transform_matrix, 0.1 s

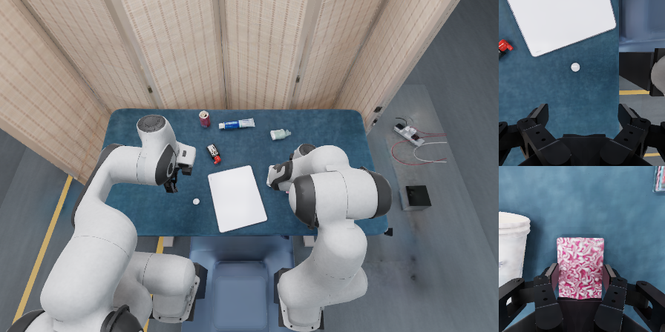R 443 -224 24, 0 1 -100, -11 -99 -1, 52. L 323 242 297, -4 2 -100, -100 2 4, 85. Camera -42 -28 1174, 44 1 -90, 6 -100 2
right matrix: 0.994 -0.112 0.001 0.443 -0.112 -0.994 0.007 -0.224 0.001 -0.007 -1.000 0.024; gripper: 0.052
left matrix: -0.018 -0.999 -0.039 0.323 -1.000 0.017 0.023 0.242 -0.022 0.039 -0.999 0.297; gripper: 0.085

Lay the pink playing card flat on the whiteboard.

right matrix: 0.994 -0.109 0.002 0.443 -0.109 -0.994 0.001 -0.225 0.002 -0.001 -1.000 0.063; gripper: 0.035
